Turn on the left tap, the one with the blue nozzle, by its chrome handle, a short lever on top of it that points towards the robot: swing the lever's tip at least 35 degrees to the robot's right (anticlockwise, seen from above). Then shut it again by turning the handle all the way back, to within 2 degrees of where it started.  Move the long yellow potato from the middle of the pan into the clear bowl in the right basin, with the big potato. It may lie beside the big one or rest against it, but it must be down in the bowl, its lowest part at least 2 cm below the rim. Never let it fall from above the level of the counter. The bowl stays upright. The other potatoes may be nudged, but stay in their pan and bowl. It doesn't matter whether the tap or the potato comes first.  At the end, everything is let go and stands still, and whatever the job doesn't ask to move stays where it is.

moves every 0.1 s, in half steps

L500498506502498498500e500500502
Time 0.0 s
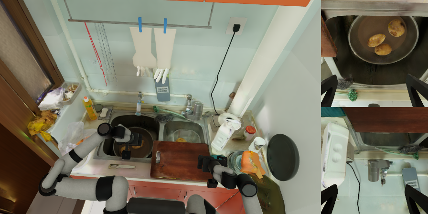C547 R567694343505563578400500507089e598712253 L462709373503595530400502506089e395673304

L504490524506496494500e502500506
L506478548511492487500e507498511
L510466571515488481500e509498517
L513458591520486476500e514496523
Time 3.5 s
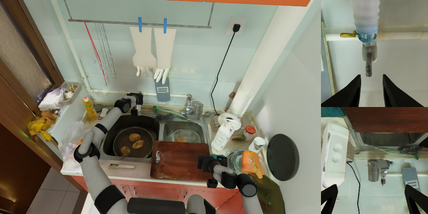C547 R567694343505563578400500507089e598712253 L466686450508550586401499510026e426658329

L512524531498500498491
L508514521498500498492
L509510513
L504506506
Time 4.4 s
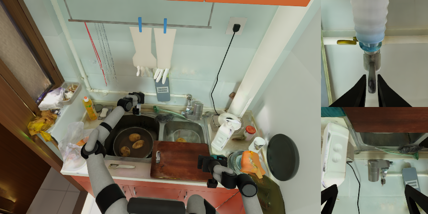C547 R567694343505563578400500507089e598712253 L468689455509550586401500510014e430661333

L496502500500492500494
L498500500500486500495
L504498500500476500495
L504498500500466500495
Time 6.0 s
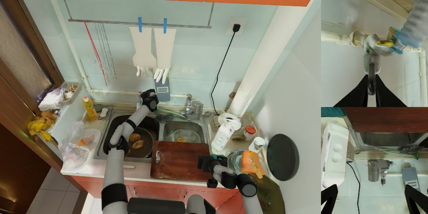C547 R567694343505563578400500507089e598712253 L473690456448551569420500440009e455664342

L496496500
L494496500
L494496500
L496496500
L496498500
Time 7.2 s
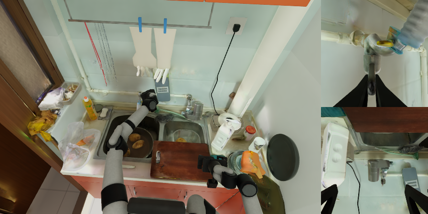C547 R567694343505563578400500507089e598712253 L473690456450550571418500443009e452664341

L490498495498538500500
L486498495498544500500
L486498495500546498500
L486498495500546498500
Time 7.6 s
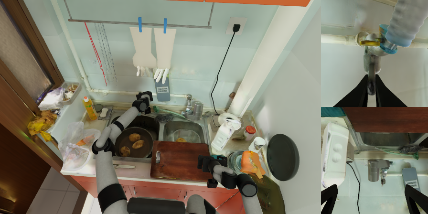C547 R567694343505563578400500507089e598712253 L471690455472550582405499468009e439662337

L486500497500546498500
L486498497500546498500
L486498499500546498500
L488500499500540498500
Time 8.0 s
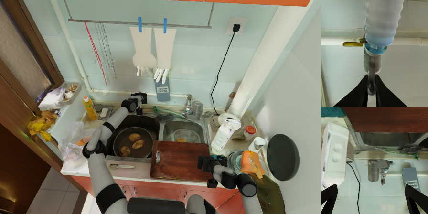C547 R567694343505563578400500507089e598712253 L469690454499550586400499499009e432661334

L494498498500536498500
L498498498500524496500
L500498500500516496500
L502498500498508498500
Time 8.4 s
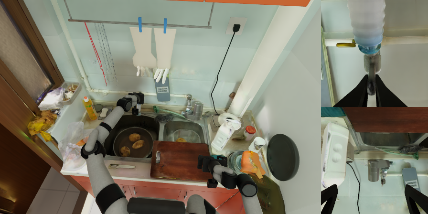C547 R567694343505563578400500507089e598712253 L468690455512550586401499514009e430661333

hold
hold
hold
L498498498500500498525
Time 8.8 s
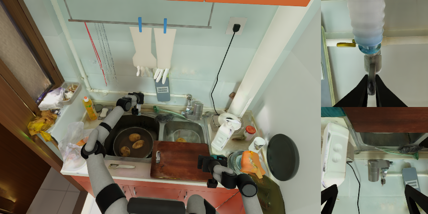C547 R567694343505563578400500507089e598712253 L468690455512550586401499515013e430661333

L498498498500500498525
L499498490500502498517
L501492482
L493482462
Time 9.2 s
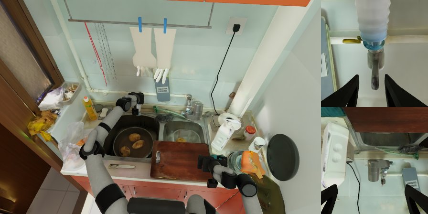C547 R567694343505563578400500507089e598712253 L469688452515550585401501516033e428660331

L486474447500496500500
L474484426495480488500
L465496412490468477500
L459524415483458467509
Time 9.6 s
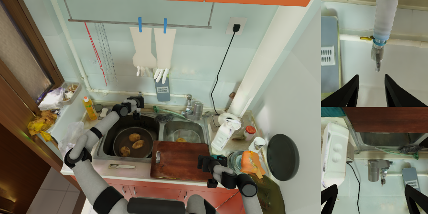C547 R567694343505563578400500507089e598712253 L468685438509552585401513503035e419656321

L452538426483452463509
L458548429483452463509
L462552427481452463505
L465558433481452461507
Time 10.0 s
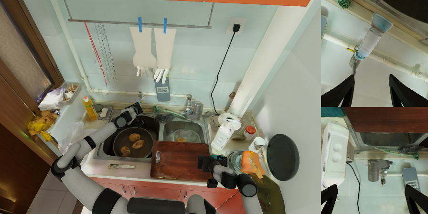C547 R567694343505563578400500507089e598712253 L463692425498560580413538469046e411655312

L467560436481452461505
L470570444479452462507
L472576448479454462505
L474584456479454462506
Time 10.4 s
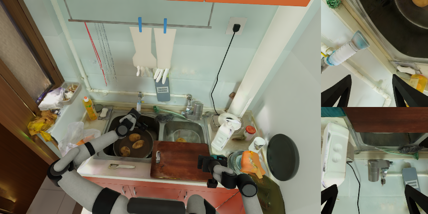C547 R567694343505563578400500507089e598712253 L459701417493568573437553444053e409656309

L477590458479454462500
L483596465479454460506
L492598471481456459500
L496598480481456459506
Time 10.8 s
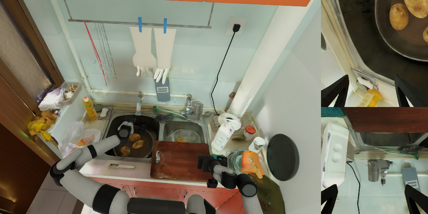C547 R567694343505563578400500507089e598712253 L452719411490580559482557420060e407663312

L513598483483460459500
L515606487481460459505
L511614487481458457500
L509614491481456457505
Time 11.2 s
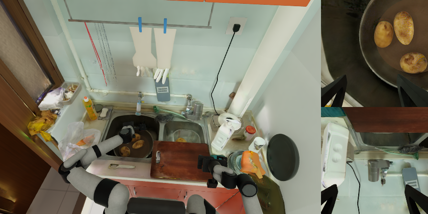C547 R567694343505563578400500507089e598712253 L453736410498587549523548415066e407677319

L507616487479456460500
L509610487479460462505
L511602485481464463500
L513576487486476473500
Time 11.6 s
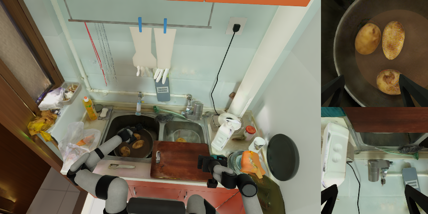C547 R567694343505563578400500507089e598712253 L452754410508591541556530423070e407694321

L515556487491486483500
L515526491495494490500
L512508495
L511504493
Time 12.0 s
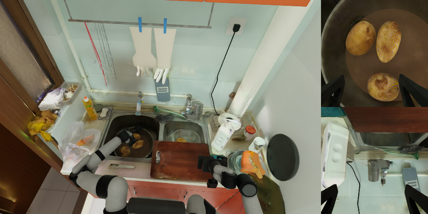C547 R567694343505563578400500507089e598712253 L452759409511591539561525425070e408699321

L512504495
L512504495
L512502495
L506502496
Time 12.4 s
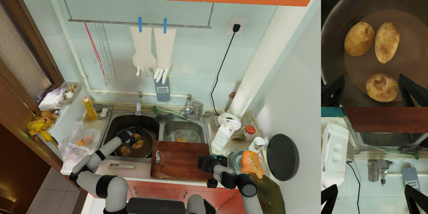C547 R567694343505563578400500507089e598712253 L453759409511592539561524425070e408699321

L504502498
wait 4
L502518496500504502500
L502536494500506504500
L501574488500510506500
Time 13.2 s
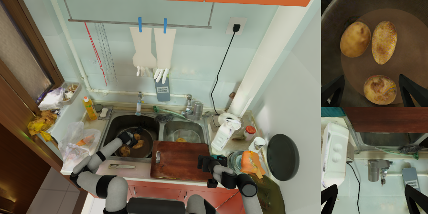C547 R567694343505563578400500507089e598712253 L454763408511592539558525423070e409701321

L497598486501512508500
L508602495498510506500
L521590508500508504500
L534566523
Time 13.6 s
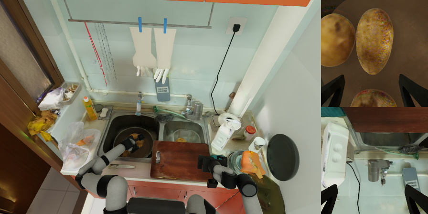C547 R567694343505563578400500507089e598712253 L455782408510592538553527420070e412708322

L538554527
L532542524
L527534516
L517522511
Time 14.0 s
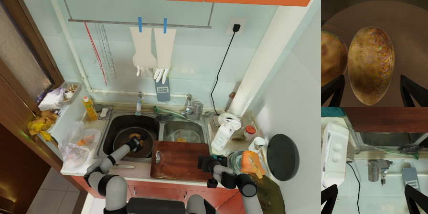C547 R567694343505563578400500507089e598712253 L460789413510592539553528420070e419713325

L510516505
L506506502498502500493
L504500500498502500493
L500500500500502500486
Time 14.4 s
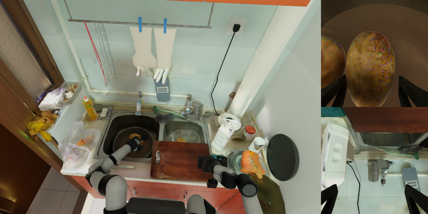C547 R567694343505563578400500507089e598712253 L461790414510592539553528420061e420714326

L500502498498500500486
L500502498498500500486
L500502498500502500486
L500502498500502500493
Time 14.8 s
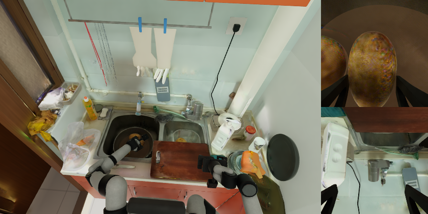C547 R567694343505563578400500507089e598712253 L461790414510592539553528420058e420714326

L500502498498500500493
L500504498498500500493
hold
hold
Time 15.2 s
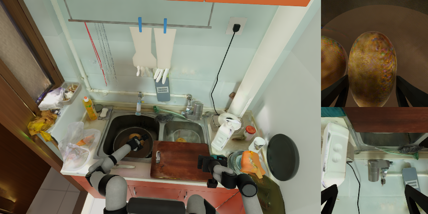C547 R567694343505563578400500507089e598712253 L461790414510592538553528420058e420714326

hold
L500486498
L500472498
L496440498
L492404507504502500490
L479376514506508500490
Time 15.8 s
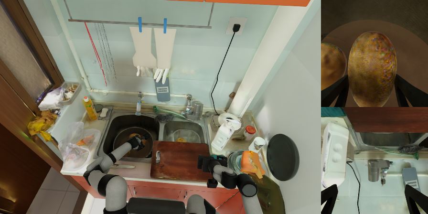C547 R567694343505563578400500507089e598712253 L466783411513593535551524418058e419711326

L473370510504514498490
L474364506502520496490
L480358504504526496490
L492356503504530494490
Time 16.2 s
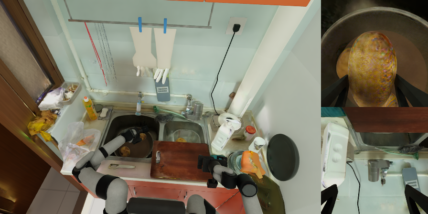C547 R567694343505563578400500507089e598712253 L465759411523592532539521411058e411695325

L500356502504530494490
L532372503504530494490
L563386505503530492490
L597418508503526492490
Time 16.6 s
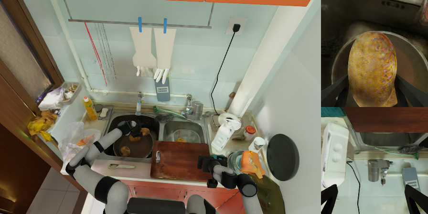C547 R567694343505563578400500507089e598712253 L471737409534591523520517404058e410682324

L625442514505524492490
L639466511503522492490
L637478507501520492490
L627480508502518494490
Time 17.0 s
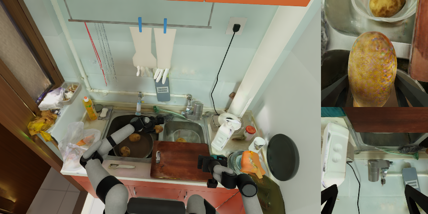C547 R567694343505563578400500507089e598712253 L496731411542589518506517402058e421684334

L621478509502518494490
L589478507504512496490
L561480505504508496490
L527484506
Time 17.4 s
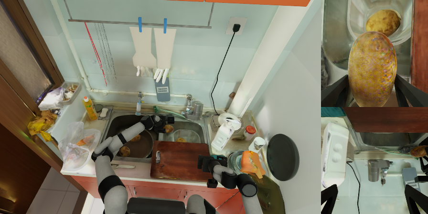C547 R567694343505563578400500507089e598712253 L514730411546588514498516401058e432685340

L507488508
L502486506
L502486506
L500488504
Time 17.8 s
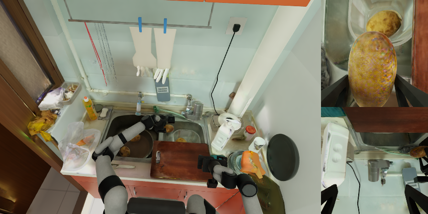C547 R567694343505563578400500507089e598712253 L514729412546588514498517401058e433685340

L500492504
L500494502
L500494502
L500496502
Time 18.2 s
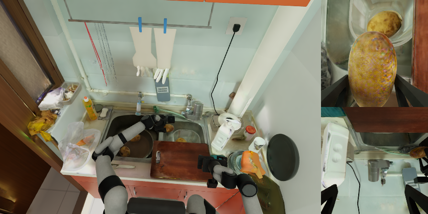C547 R567694343505563578400500507089e598712253 L515729412546588514498517401058e434685340

hold
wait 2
L517510509500492504490
L533522515500484506490
L574546526501470508490
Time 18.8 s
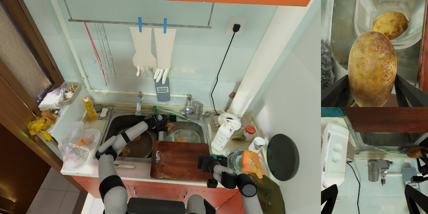C547 R567694343505563578400500507089e598712253 L518730416542589520507518402058e440686342

L601568528499462510490
L612582517499472508490
L609588506498482506490
L582588502498490504490
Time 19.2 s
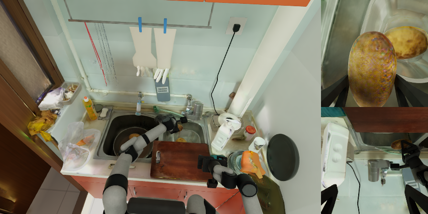C547 R567694343505563578400500507089e598712253 L535746422532591527525519405058e464692345

L568584497
L560578499
L556576502
L544568499
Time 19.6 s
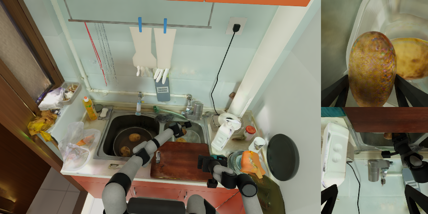C547 R567694343505563578400500507089e598712253 L544762423531591527527518405058e479696343

L534560497
L520548500
L520540496
L518528495
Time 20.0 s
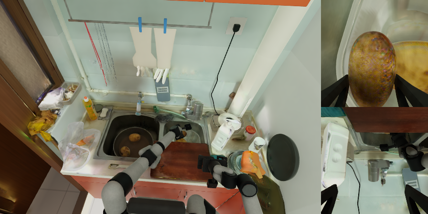C547 R567694343505563578400500507089e598712253 L545770425530591528528520406058e487696341

L517520489
L513512491
L510504493
L514498495
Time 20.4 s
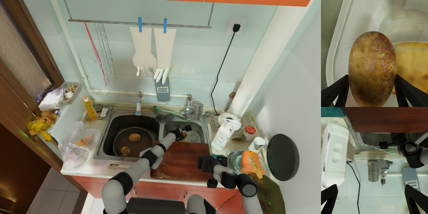C547 R567694343505563578400500507089e598712253 L546773424531591527527518406058e489699341

L510496497
L510498497
L508498497
L506498500
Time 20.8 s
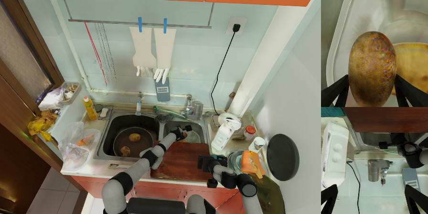C547 R567694343505563578400500507089e598712253 L547773424531591527527519405058e489699340

L506498498
L504498498
hold
L496500502
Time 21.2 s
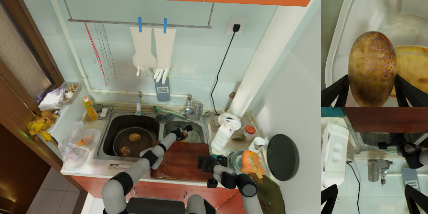C547 R567694343505563578400500507089e598712253 L548772424532591526526518405058e489699340

L496502502
L496502500
hold
hold
